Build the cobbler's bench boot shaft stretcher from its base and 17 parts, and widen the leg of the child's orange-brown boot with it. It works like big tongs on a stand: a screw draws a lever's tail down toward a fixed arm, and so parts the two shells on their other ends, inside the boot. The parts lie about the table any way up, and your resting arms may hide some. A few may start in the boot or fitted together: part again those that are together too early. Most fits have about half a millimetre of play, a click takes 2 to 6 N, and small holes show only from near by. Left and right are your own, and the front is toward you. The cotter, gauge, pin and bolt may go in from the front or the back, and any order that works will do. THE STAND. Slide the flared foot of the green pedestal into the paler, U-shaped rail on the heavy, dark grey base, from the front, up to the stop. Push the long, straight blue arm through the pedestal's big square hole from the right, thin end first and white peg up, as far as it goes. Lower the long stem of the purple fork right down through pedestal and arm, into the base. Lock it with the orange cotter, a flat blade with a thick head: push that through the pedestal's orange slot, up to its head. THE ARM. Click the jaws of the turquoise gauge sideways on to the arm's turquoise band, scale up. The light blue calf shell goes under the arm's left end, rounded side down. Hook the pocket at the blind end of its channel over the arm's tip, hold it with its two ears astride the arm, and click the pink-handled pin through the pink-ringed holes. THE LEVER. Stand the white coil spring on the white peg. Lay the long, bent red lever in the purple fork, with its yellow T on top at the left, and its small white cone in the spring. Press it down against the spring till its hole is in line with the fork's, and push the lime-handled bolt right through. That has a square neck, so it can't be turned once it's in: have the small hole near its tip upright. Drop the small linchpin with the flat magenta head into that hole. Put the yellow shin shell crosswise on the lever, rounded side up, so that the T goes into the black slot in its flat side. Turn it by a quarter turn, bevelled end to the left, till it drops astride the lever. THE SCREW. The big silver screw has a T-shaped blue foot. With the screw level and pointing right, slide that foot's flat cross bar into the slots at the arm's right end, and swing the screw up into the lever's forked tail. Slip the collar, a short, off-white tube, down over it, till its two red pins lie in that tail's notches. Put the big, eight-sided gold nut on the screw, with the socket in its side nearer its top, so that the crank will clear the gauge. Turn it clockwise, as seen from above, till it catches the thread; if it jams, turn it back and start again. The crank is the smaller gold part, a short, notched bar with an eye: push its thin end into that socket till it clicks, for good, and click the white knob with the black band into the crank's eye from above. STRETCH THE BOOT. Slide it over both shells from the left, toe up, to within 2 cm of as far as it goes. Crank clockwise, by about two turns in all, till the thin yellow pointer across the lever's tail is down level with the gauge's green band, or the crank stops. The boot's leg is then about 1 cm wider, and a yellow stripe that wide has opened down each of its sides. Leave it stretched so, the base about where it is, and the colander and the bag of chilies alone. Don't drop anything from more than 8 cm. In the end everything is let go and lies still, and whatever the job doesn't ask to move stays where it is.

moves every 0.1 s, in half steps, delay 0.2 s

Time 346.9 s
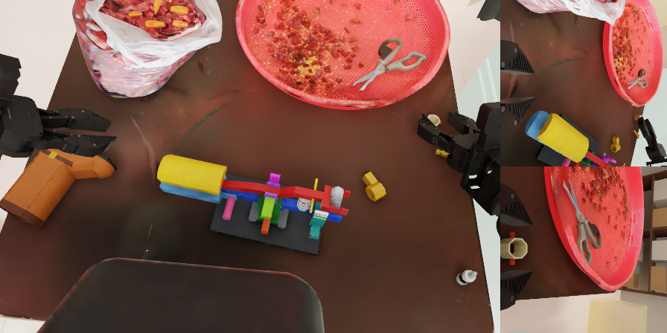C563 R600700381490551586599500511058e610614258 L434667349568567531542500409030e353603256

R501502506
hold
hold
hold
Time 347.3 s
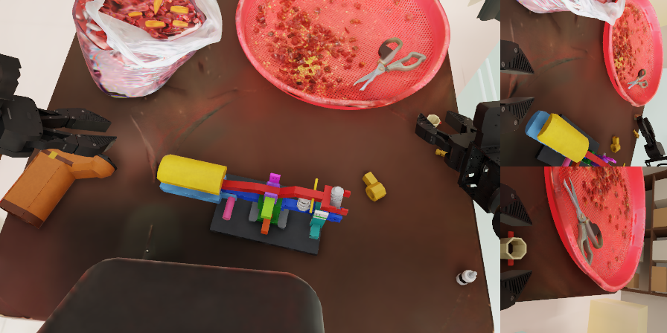C563 R600702382490551586599500511058e609615259 L434667349568567531542500409030e353603256

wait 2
R500498500502502500460
R500498500502502500460
R498502498500500500467
R498500500500500500485
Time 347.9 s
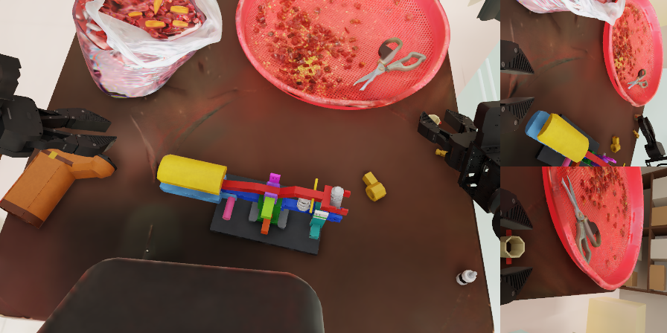C563 R601701383491550586599500510049e609615259 L434667349568567531542500409030e353603256

R498500500500500500489
R500500500500500500489
R500500500500500500489
hold
R491458493500496500490
R484416486500492500490
R476412477502486500490
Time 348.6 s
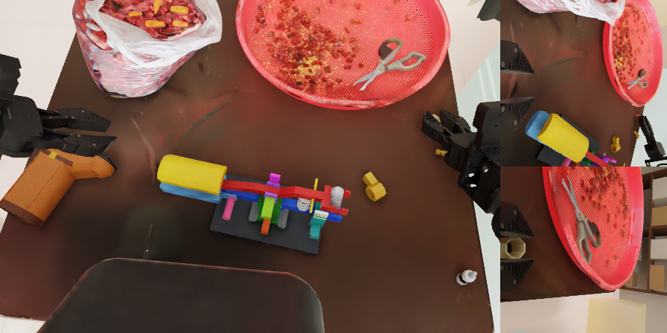C563 R599701382490551586599500511028e610615258 L434667349568567531542500409030e353603256

R461438470502478500490
R453458461500476498490
R478474475500488498490
R476474475500488500490
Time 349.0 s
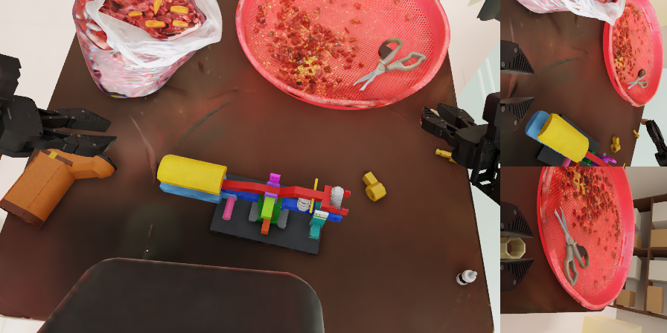C563 R592688376479551583597500524028e615607250 L434667349568567531542500409030e353603256

R460468464500480500490
R455462460500476500490
R476474477500486500490
R477472479502488498490
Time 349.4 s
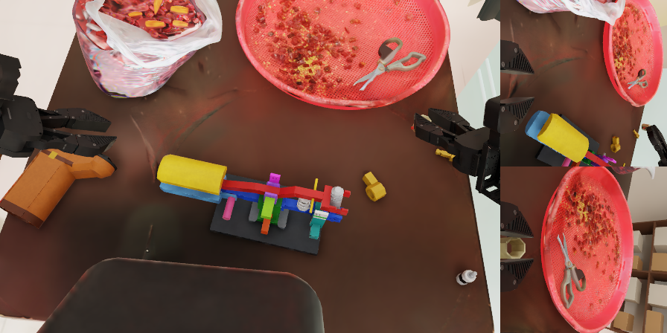C563 R584683369469552579593499537028e617604244 L434667349568567531542500409030e353603256

R460468466500480498490
R453462461500476500490
R474472478500486500490
R474474478500486500490
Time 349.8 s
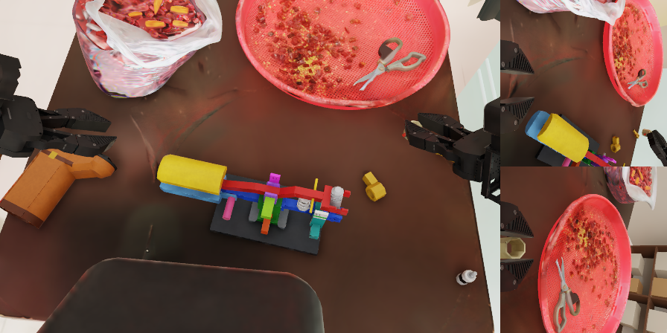C563 R576677362459553574587499550028e618602238 L434667349568567531542500409030e353603256

R460468466500480498490
R455462460500478498490
R474472478502486500490
R474474478502486500490
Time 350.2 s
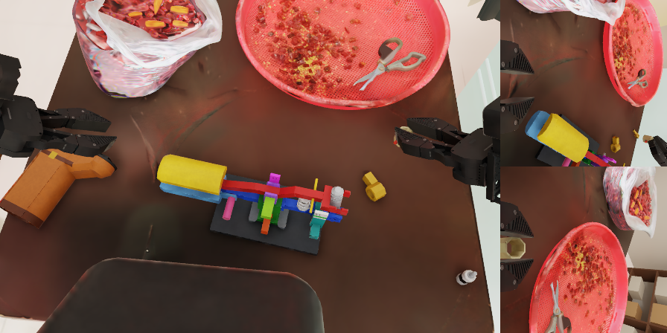C563 R568672355449555567579499561028e618600234 L434667349568567531542500409030e353603256

R460470464500480498490
R453460461500476498490
R474472478500486500490
R475474480502488500490
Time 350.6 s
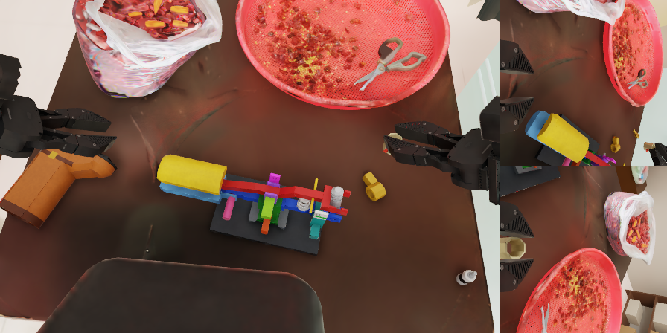C563 R560667348441556559570499572028e618599230 L434667349568567531542500409031e353603256

R460472464500480500490
R453462459500476500490
R474474478500486498490
R472474478500486498490
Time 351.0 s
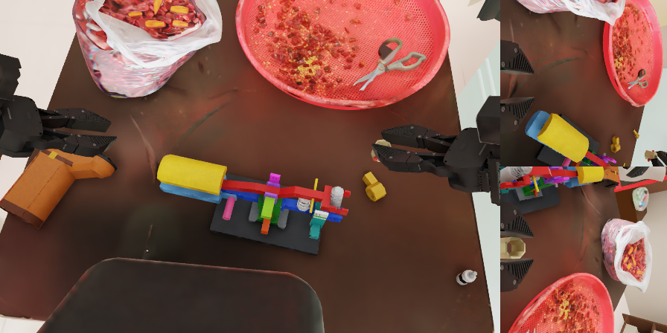C563 R553662341434556550559499580028e619598228 L434667349568567531542500409031e353603256

R460470466500480498490
R453462461502476500490
R472474478502486500490
R474476478500486500490
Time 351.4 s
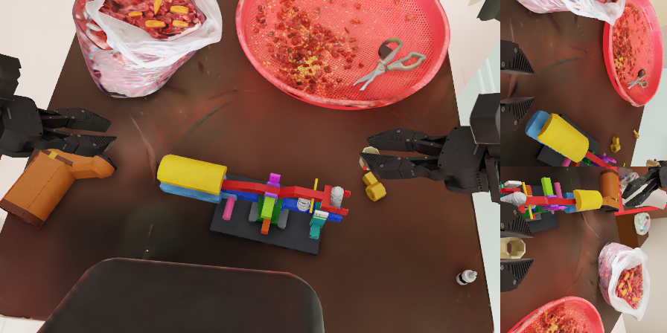C563 R545657334428557540548499588028e619597228 L434667349568567531542500409031e353603256

R467474469498482498490
R465472473500482498490
R470476478502486500490
R481484485502492500490
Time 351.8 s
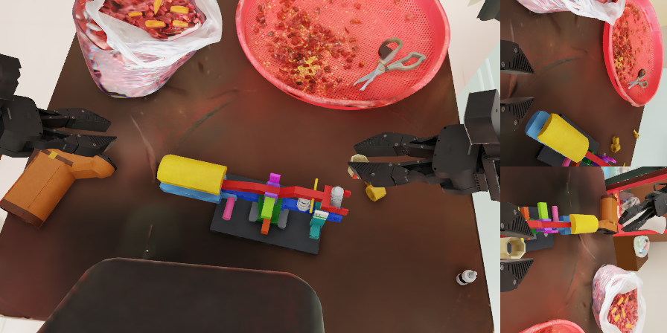C563 R538652328424558530537500593028e619597228 L434667349568567531542500409031e353603256

R484496486500492500490
R486502486500492500490
R486504486500492500490
R490506487500492500490
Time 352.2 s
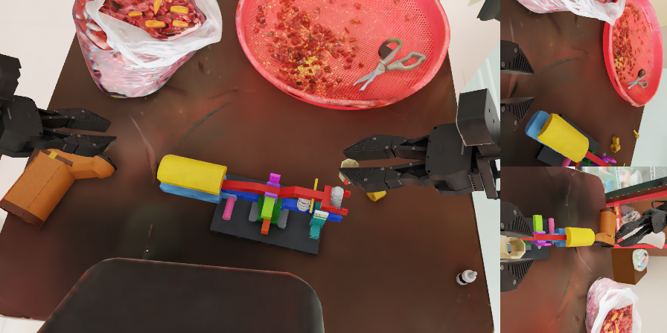C563 R534650325423558525530499595028e619597229 L434667349568567531542500409031e353603256

R490506489500494500490
R493506491498496500490
R491506491498496500490
R491506491500494500490
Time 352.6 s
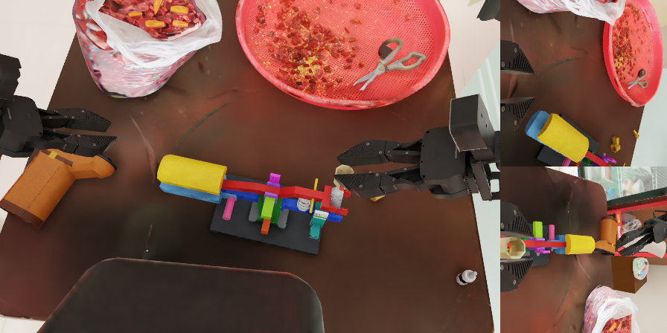C563 R532651323422559521526499597028e619597229 L434667349568567531542500409031e353603256

R493504493
R497502496
hold
hold
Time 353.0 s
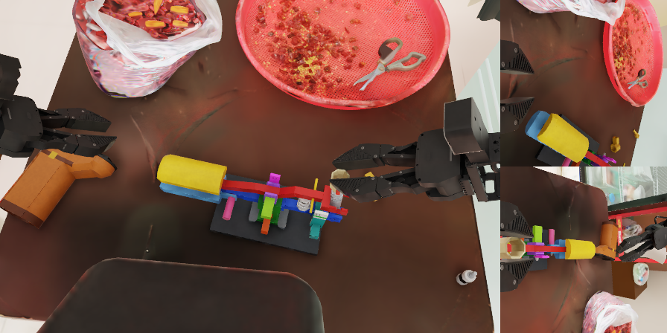C563 R531652321421559519523499597028e619597230 L434667349568567531542500409031e353603256

hold
R500504500
R502510500
R502514500
R502514502
R502512502498502500490
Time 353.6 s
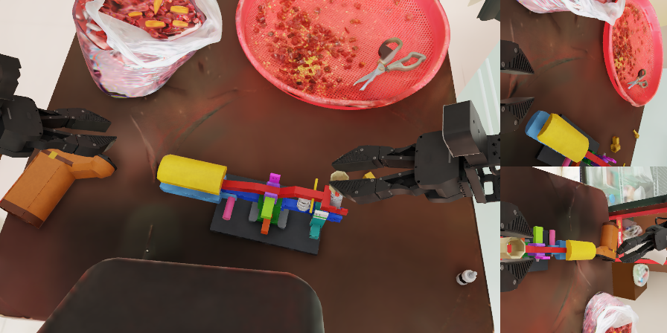C563 R530653321421559518522499597028e619597230 L434667349568567531542500409031e353603256

R502512502
R502512502
R504514501
R504514501
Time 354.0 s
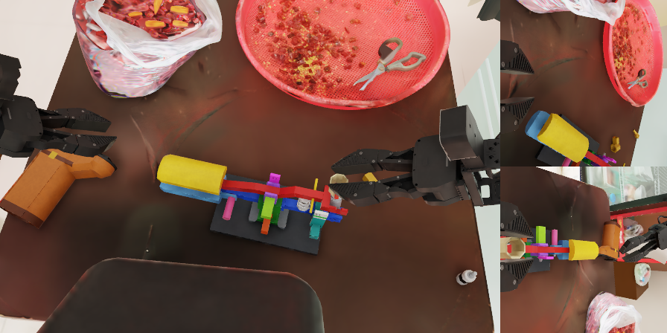C563 R531655321421559519523500597028e619598231 L434667349568567531542500409031e353603256

R502514502
R502514502
R502514500
R502514500
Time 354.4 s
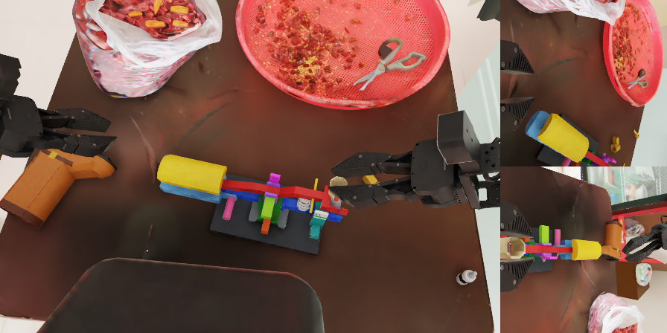C563 R531658321421559519523500597028e618598231 L434667349568567531542500409031e353603256

R502514502
R502510502
R506506499501500504490
R510504498503500508490
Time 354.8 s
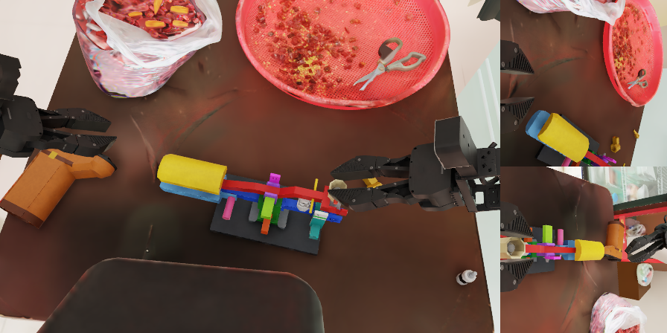C563 R531660321421559518523500597028e618598231 L434667349568567531542500409031e353603256

R514508498501502508490
R514510498501502508490
R514510498504502510490
R515510496503502508490
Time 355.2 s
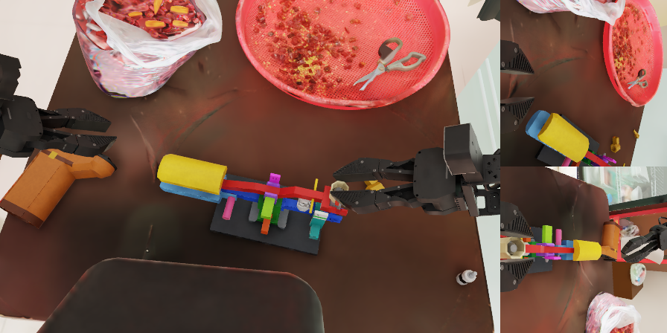C563 R532661321418554519523499597028e618599230 L434667349568567531542500409031e353603256

R512508496
R506504499
hold
hold
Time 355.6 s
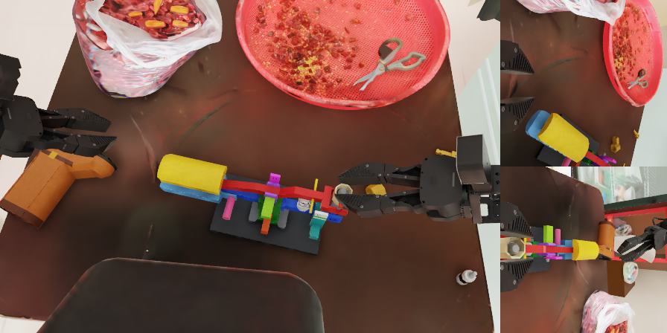C563 R534662320416550521523498597028e618599229 L434667349568567531542500409031e353603256

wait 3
R500500500498502502490
R500500500
R502506500
R500508500
R500510500
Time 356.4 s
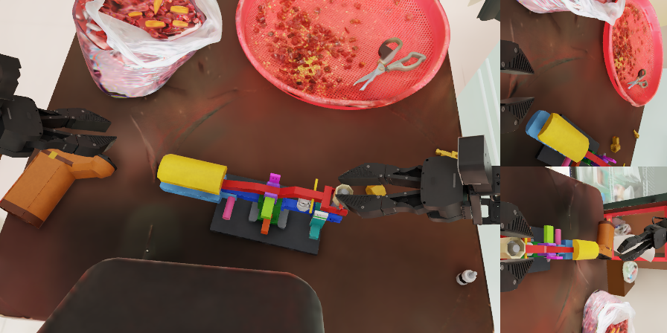C563 R534662320416550521524499597028e618599229 L434667349568567531542500409031e353603256

R498510500
R498512500
R498510500
R498510500
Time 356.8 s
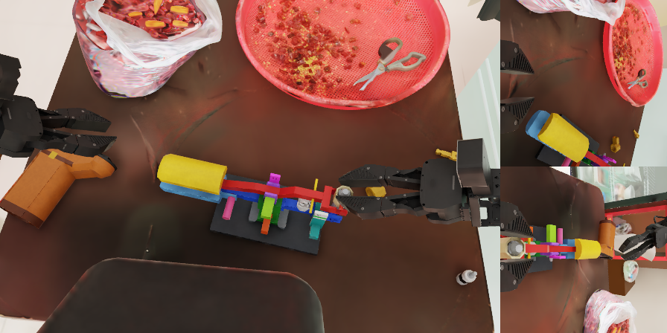C563 R535664320416550522524499597028e618599229 L434667349568567531542500409031e353603256

R498510500
R498510500
R498510500
R498510500
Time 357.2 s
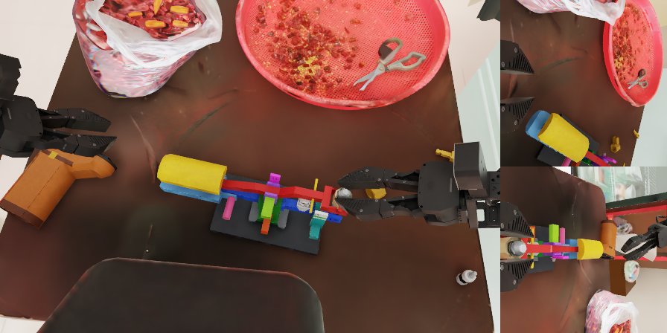C563 R535666320416550521524499597028e618600230 L434667349568567531542500409031e353603256

R498512500
R498510500
R500506500
R500504500
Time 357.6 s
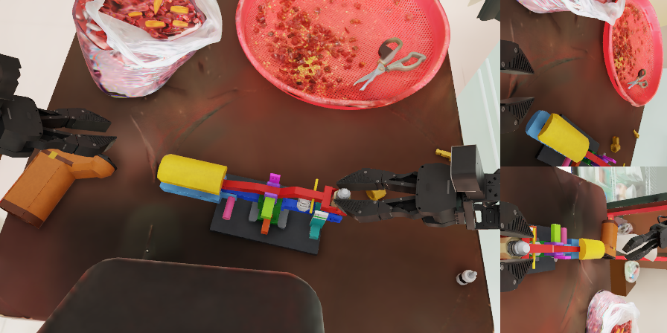C563 R534668320416550521524499597028e618600231 L434667349568567531542500409031e353603256

R500504500
R500504500
hold
hold
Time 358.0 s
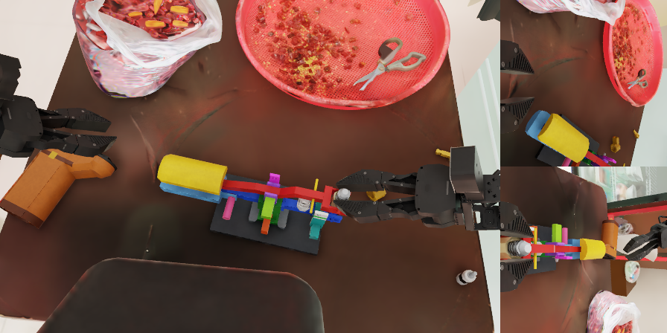C563 R535669320416549521524499597028e618600231 L434667349568567531542500409031e353603256

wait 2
R500500500500500500540
R500500500500500500540
R526488496500498498540
R553476492500496498533
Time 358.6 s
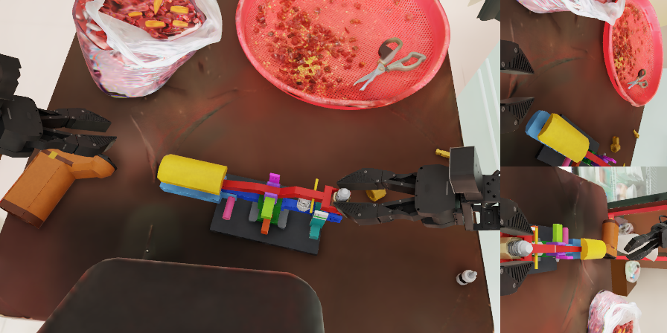C563 R535669320416550521524499597043e618600231 L434667349568567531542500409031e353603256

R564468498504498497521
R557494515504488489512
R552520532503476481505
R542532546505472479500
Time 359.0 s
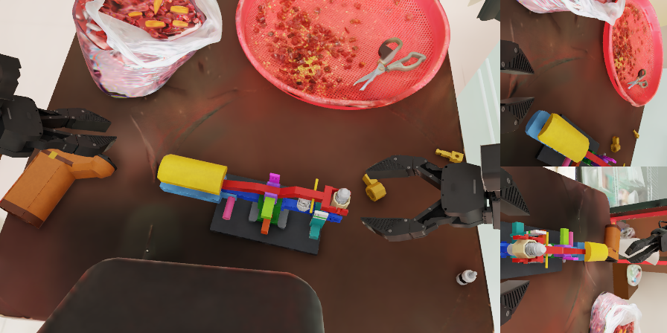C563 R544666318416552517520499598083e618599229 L434667349568567531542500409031e353603256

R534536547504472477500
R531538546504472477500
R532536548505472479500
R531538546503472479500
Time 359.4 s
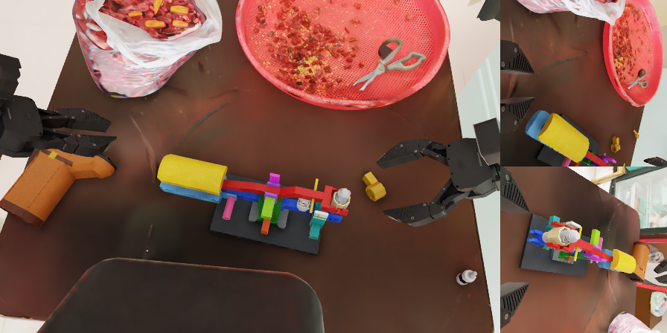C563 R553674325424565502499496600086e617602243 L434667349568567531542500409031e353603256

R531538546503472479500
R531540546503472479500
R531542546503472479500e452534580
R531540542503472479500e447536575
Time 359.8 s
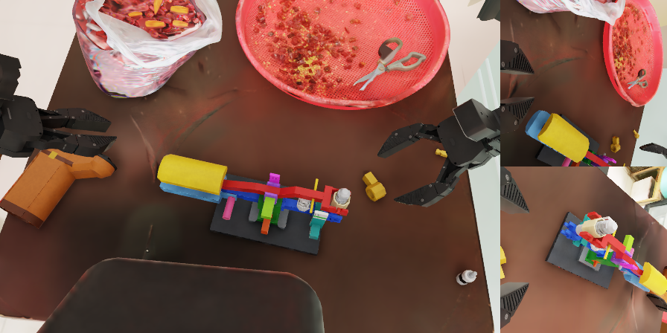C563 R560682334436576488477496597086e611605261 L434667349568567531542500409031e353603256

R522534537503478483500
R517526530502484488500
R506524515501490494500
R497526507501494496500
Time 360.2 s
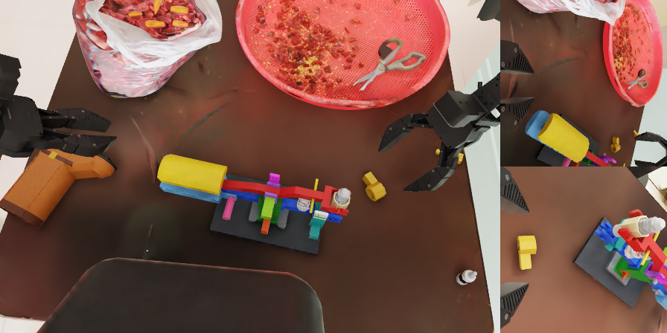C563 R566690341450584479459499591086e601611275 L434667349568567531542500409031e353603256

R496526503501496496500
R496520503500496498500
R498516500500496498500
R496514501
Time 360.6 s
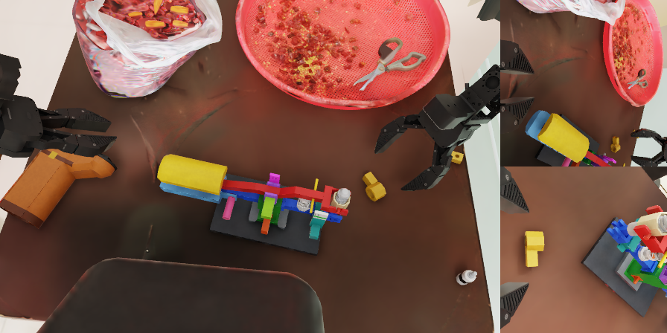C563 R566695343454586478455499590086e597613279 L434667349568567531542500409031e353603256

R496512501500496498500
R498512500
R496512501500496498500
R498508500
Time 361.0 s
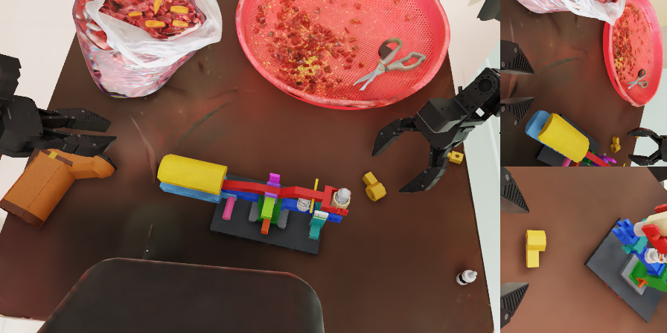C563 R566698343456586476453500588086e594615281 L434667349568567531542500409031e353603256

hold
hold
hold
hold
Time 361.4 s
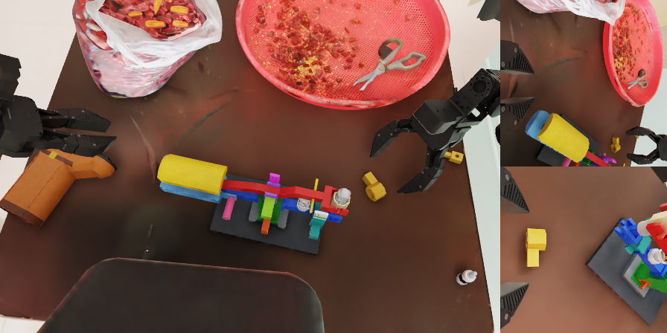C563 R566700343457587476452501588086e592617282 L434667349568567531542500409031e353603256

R493514495
R489526492
R486528490
R491516493
R491512495
R493512497
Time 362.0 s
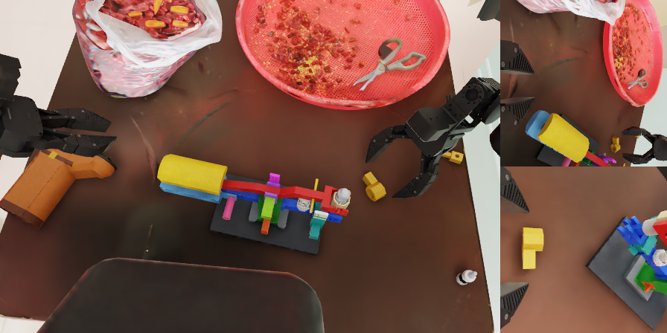C563 R564704342457587476452501588086e592618282 L434667349568567531542500409031e353603256

R493514495
R493512497
R493512497
R493512497
